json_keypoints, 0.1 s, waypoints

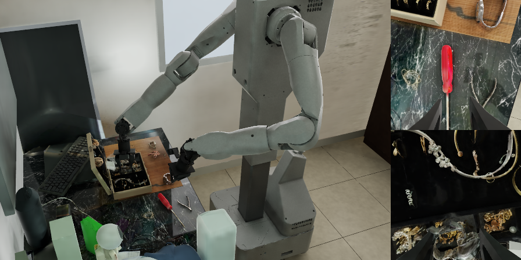R 715 -12 44, 8 33 -94, 98 -21 1, 47. L 543 253 142, 26 -29 -92, -95 -22 -20, 29. Base. Camera 902 1522 1304, -28 -78 -56, -94 34 0
{"right": {"points": [706.3, -51.3, 156.9, 682.9, -5.2, 43.7, 747.9, -19.0, 44.1]}, "left": {"points": [511.3, 288.2, 252.5, 519.5, 247.6, 137.2, 566.6, 258.4, 147.3]}, "base": [0.0, 0.0, 0.000]}

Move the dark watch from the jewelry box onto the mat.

{"right": {"points": [700.9, -44.4, 155.9, 699.9, -2.3, 43.1, 720.8, -6.9, 43.2]}, "left": {"points": [511.4, 286.9, 254.0, 520.0, 246.7, 138.5, 567.6, 257.6, 149.1]}, "base": [0.0, -0.1, -0.001]}
